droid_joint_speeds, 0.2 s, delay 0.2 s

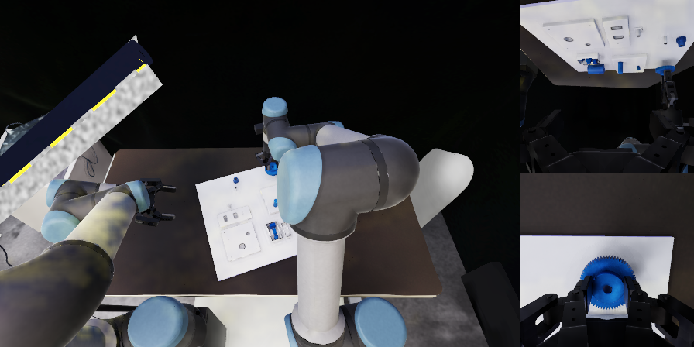R joints -171 -64 103 -128 -90 -10, 563 -22 64, -1 0 -100, 32 -95 0, 31. L joints -159 -95 135 -106 -152 -64, 320 281 201, 14 -90 -42, 99 16 0, 85. Camera -87 9 934, 57 2 -82, 1 -100 -1

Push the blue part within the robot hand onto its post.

[0.24, 0.00, 0.00, 0.00, 0.00, 0.24, 1.00, 0.00, 0.00, 0.00, 0.00, 0.00, 0.00, 0.00]
